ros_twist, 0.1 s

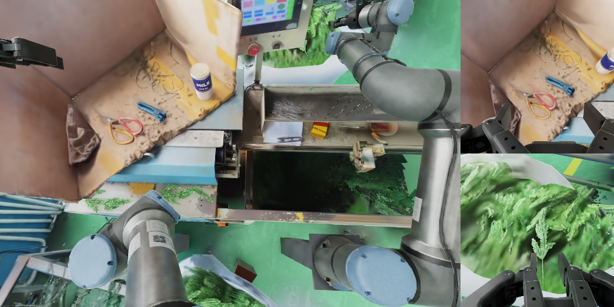R 978 -419 -7, 68 32 -66, 43 -90 0, 28. L 373 394 369, 50 5 -86, 3 -100 -4, 88. Camera 83 -2 683, 34 4 -94, 4 -100 -2

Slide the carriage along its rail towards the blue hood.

right_twist: {linear: {x: -0.250, y: -0.099, z: 0.065}, angular: {x: -0.10, y: 0.21, z: -0.01}}
right_gripper: {position: 0.028}
left_twist: {linear: {x: 0.000, y: 0.000, z: 0.000}, angular: {x: 0.00, y: 0.00, z: 0.00}}
left_gripper: {position: 0.088}
